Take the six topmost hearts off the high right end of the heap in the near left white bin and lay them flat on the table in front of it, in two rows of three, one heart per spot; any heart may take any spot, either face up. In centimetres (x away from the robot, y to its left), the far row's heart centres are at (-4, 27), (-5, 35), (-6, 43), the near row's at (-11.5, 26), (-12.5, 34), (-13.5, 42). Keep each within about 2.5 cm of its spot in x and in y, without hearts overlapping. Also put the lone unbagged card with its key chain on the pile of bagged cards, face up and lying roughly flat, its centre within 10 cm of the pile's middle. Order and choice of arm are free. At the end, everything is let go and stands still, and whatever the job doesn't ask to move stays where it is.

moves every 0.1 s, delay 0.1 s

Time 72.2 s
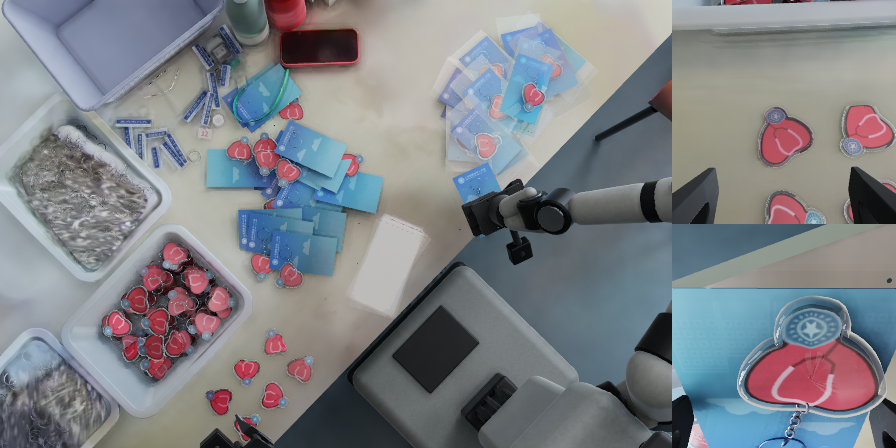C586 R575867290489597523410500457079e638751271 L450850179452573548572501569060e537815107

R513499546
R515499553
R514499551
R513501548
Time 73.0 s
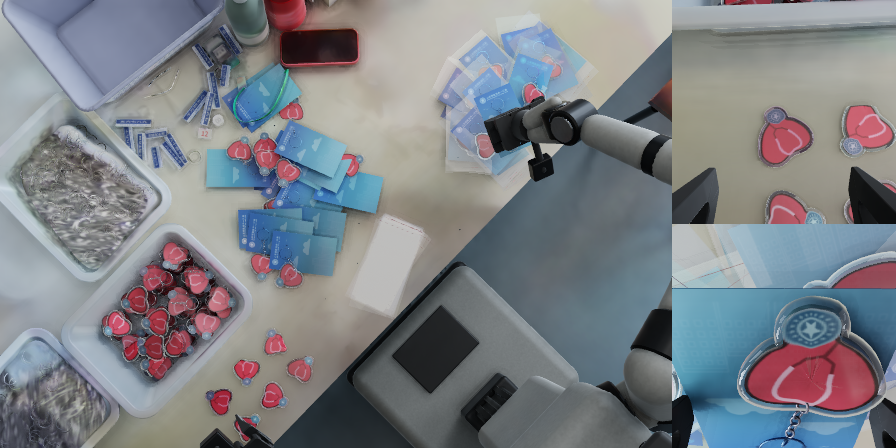C586 R587865332488597523409499458079e631757275 L450850179452573548572501569060e537815107

R510514541
R506520522
R501522507
R497518497
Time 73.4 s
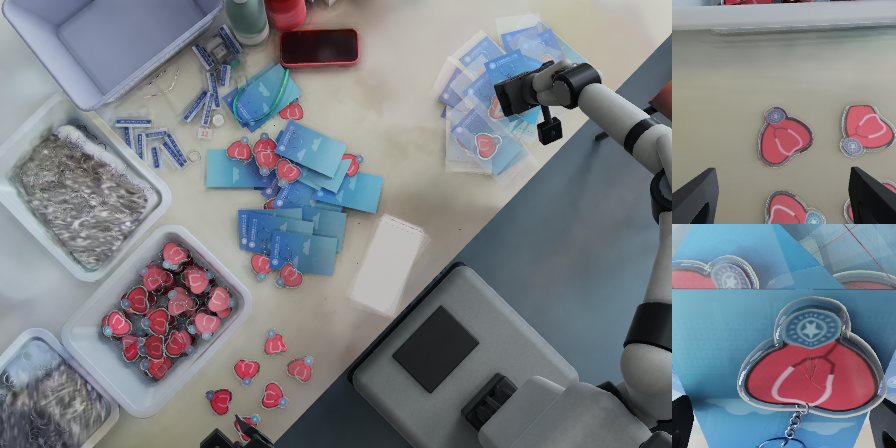C586 R591868345489596524409500459079e625764277 L450850179452573548572501569060e537815107

R497513498
R500506499
R500503500
R499502500
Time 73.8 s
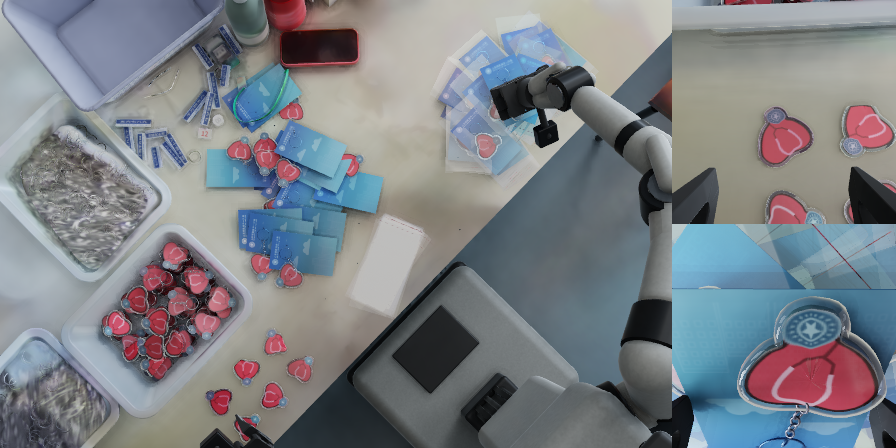C586 R590872344489597523409499458079e622767277 L450850179452573548572501569060e537815107

R499502500
hold
R499502499
hold
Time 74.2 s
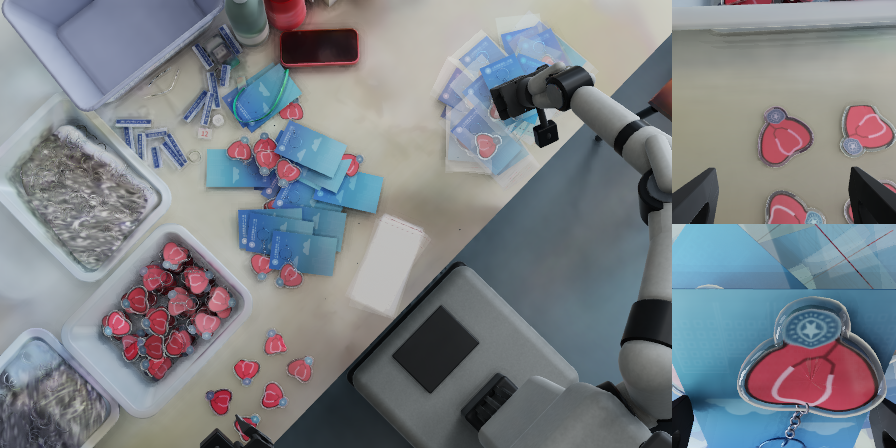C586 R590872344489597523409500458079e622767278 L450850179452573548572501569060e537815107

hold
hold
R500500500500500500514
R500499500500500500511
R502490496500500500508
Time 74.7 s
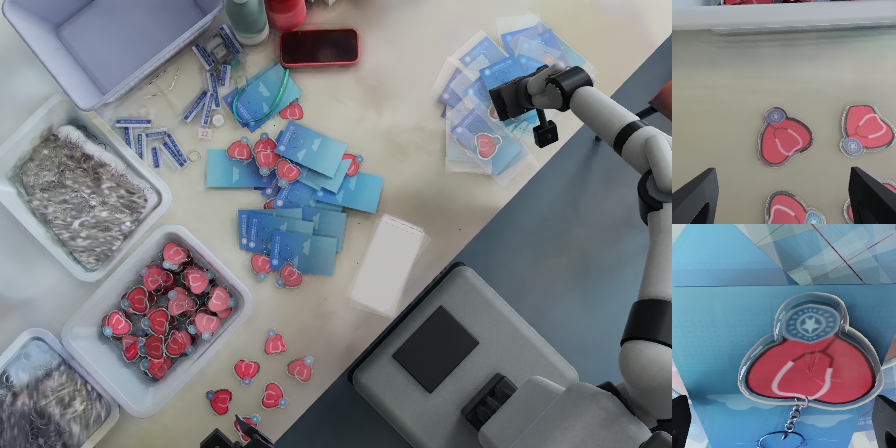C586 R590872344489597523410500457085e623767277 L450850179452573548572501569060e537815107

R504481493
R512464482
R520449476
R527445466
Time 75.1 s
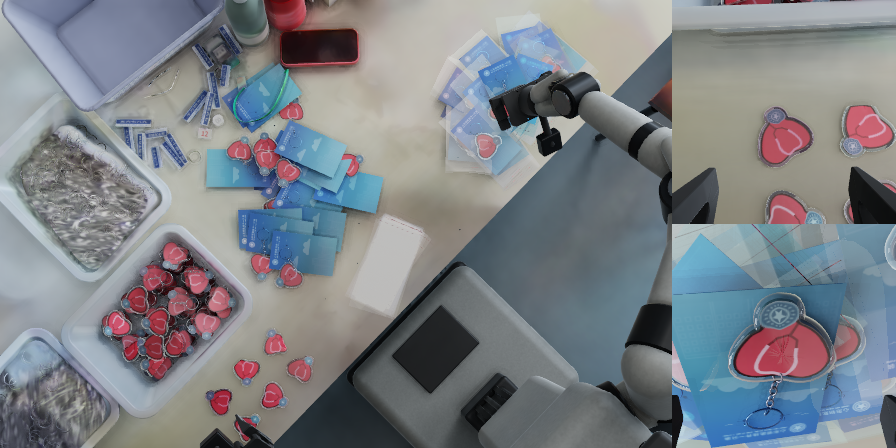C586 R591863334488597520411498455089e632756274 L450850179452573548572501569060e537815107

R529446465502503500500
R524460470
R518471480
R510485492
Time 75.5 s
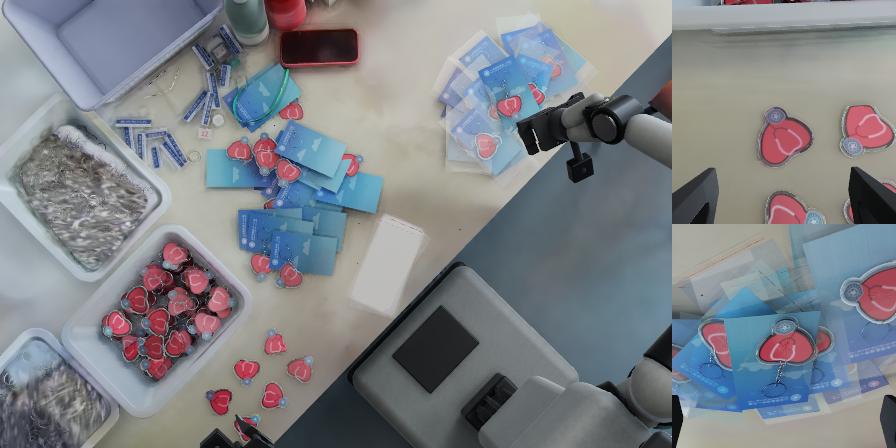C586 R599848323488597522410499456089e645742266 L450850179452573548572501569060e537815107

R505494495
R503499499
R504500499
R503500499
R503500499
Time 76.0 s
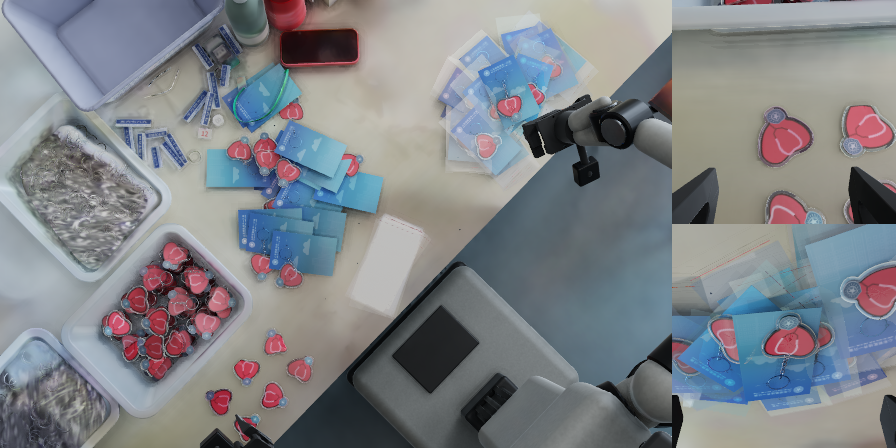C586 R600845321488597523410499456089e647740263 L450850179452573548572501569060e537815107

R503500499
R502500499
hold
hold
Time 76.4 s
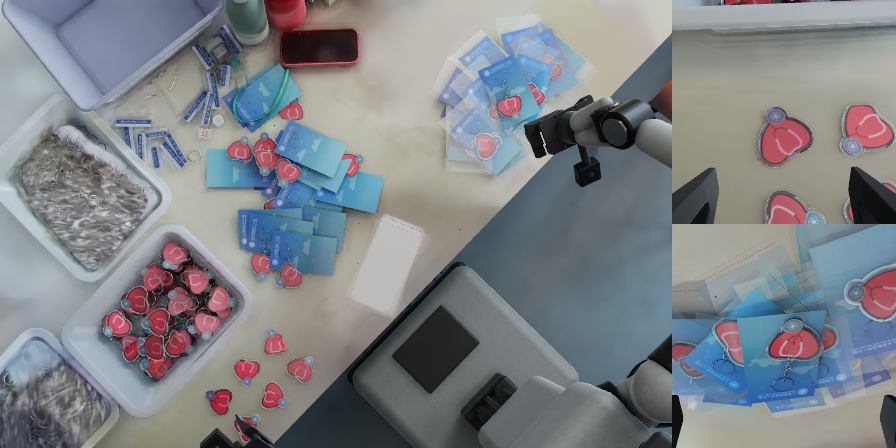C586 R600845321489597523410499457089e647739263 L450850179452573548572501569060e537815107

hold
hold
hold
hold
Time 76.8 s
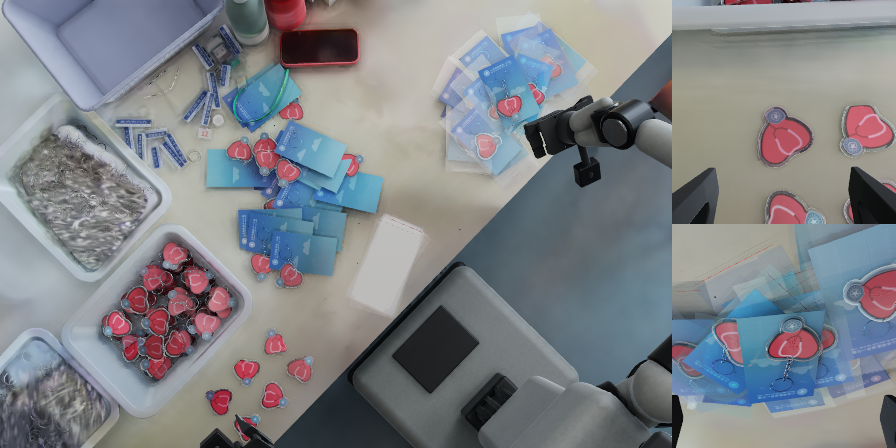C586 R600845321489597522410499457089e647739263 L450850179452573548572501569060e537815107

hold
hold
hold
hold
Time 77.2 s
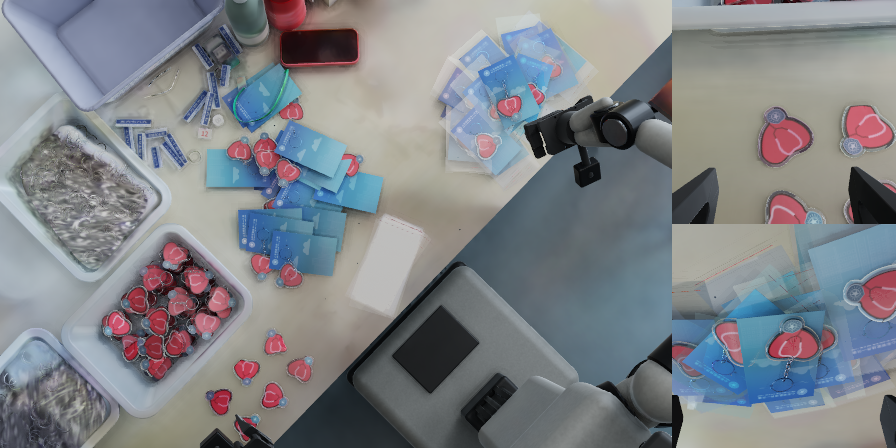C586 R600845321489597522410499457089e647739263 L450850179452573548572501569060e537815107

hold
hold
hold
hold
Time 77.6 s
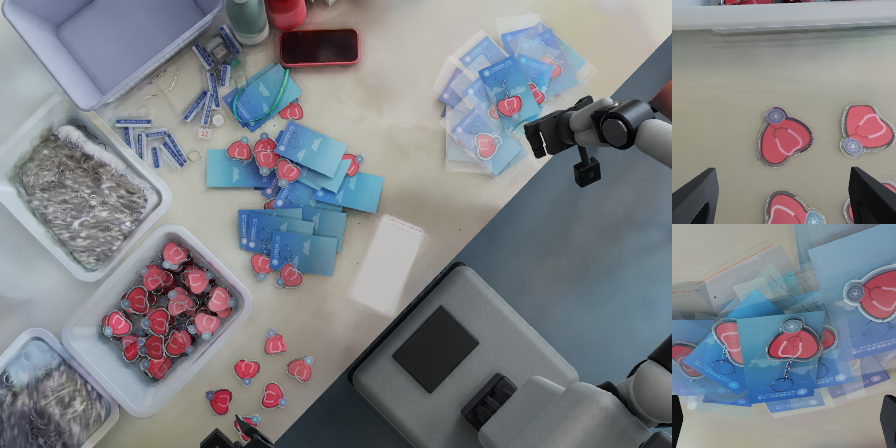C586 R600845321489597522410499457089e647739263 L450850179452573548572501569060e537815107

done
